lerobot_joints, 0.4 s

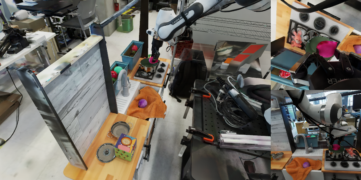R joints -46 63 19 -75 -20 144 -48, 651 -405 302, 15 -4 -99, -41 91 -10, 54. Camera 437 581 883, 25 -71 -66, -94 -34 1
{"j1.pos": -46.5, "j2.pos": 62.9, "j3.pos": 18.7, "j4.pos": -74.8, "j5.pos": -20.2, "j6.pos": 144.0, "j7.pos": -48.0, "grip.pos": 61}

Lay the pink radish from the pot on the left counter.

{"j1.pos": -43.8, "j2.pos": 53.9, "j3.pos": 16.7, "j4.pos": -90.6, "j5.pos": -21.4, "j6.pos": 150.9, "j7.pos": -36.0, "grip.pos": 17}
